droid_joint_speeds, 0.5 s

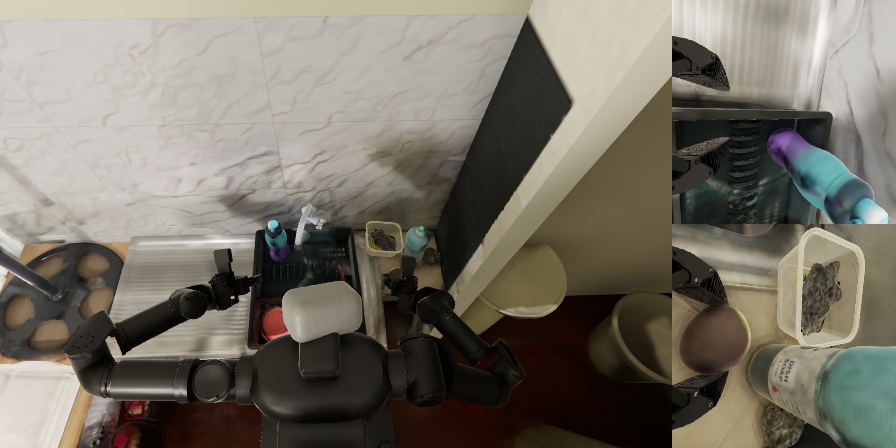R joints 5 -54 17 -122 -81 32 -50, 436 -292 12, 65 -6 -76, -11 -99 -1, 73. L joints 75 92 52 -136 118 11 42, 406 252 112, 57 -18 -80, 0 -98 22, 57. Camera -158 -23 1375, 52 -2 -85, -4 -100 1

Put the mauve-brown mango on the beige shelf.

[0.01, 0.00, 0.00, -0.01, 0.02, -0.02, 0.00, 0.00, 0.00, 0.00, 0.00, 0.00, 0.00, 0.00, 0.00, 0.40]
